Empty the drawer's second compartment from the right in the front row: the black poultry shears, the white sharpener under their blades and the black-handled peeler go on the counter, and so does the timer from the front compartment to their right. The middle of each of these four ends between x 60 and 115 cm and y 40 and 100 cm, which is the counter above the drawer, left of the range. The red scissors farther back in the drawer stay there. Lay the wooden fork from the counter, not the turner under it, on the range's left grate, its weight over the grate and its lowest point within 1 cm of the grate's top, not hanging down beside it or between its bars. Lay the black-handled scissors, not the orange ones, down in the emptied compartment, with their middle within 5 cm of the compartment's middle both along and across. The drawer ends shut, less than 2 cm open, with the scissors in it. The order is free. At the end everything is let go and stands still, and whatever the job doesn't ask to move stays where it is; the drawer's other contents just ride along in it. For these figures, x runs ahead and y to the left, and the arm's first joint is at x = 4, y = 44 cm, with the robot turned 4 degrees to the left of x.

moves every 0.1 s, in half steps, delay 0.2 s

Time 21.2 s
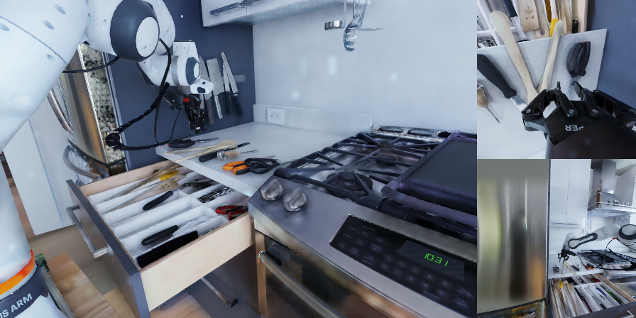C520 R449563512496597526448476582041e437475378

R492476417501494494500
R494476413501494494500
R494476409501494494500
R494478401499492493500
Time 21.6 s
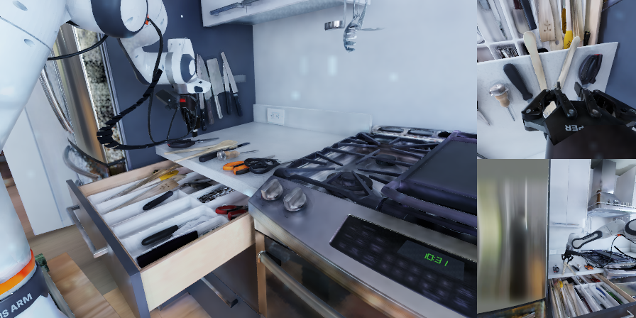C520 R449563497498598520445482582041e434466370

R496478418502494492500
R495478416500494491500
R494478413500494491500
R493478406500492491500
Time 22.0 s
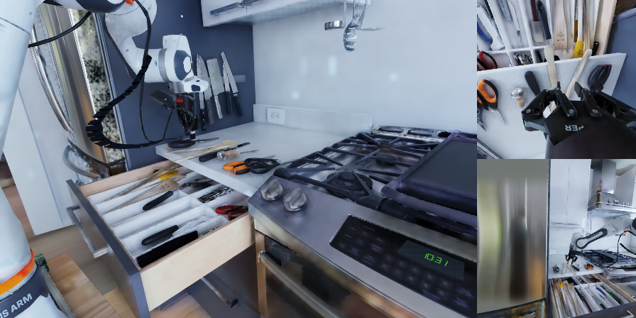C520 R449562485500599516442487581041e430459363

R496478423503494490500
R498484419503494490500
R498488415501492489500
R498494406499492488500
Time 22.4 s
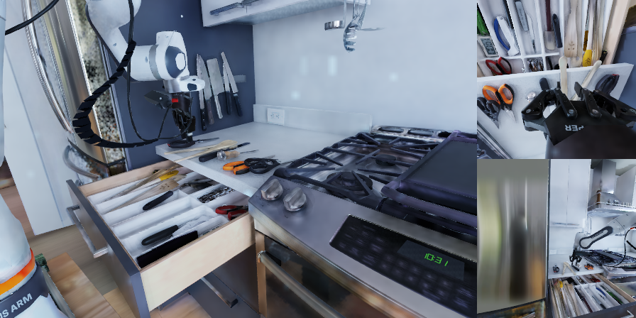C520 R448561473502599512439492579041e424453356

R502492424501494489500
R505498423502494488500
R506506421500492487500
R508514413500490487500
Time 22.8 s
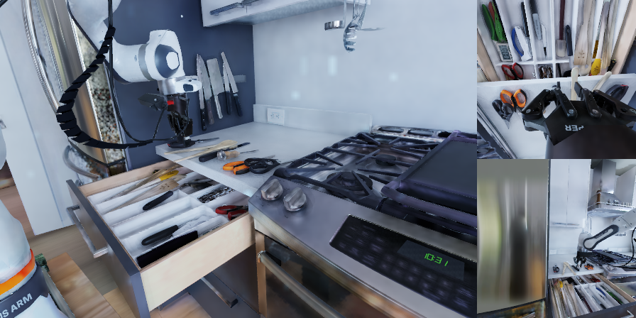C520 R448563462504600508437496578041e417449351

R508510430501492489500
R512516431505496491500
R515524433506498492500
R519534426508498493500
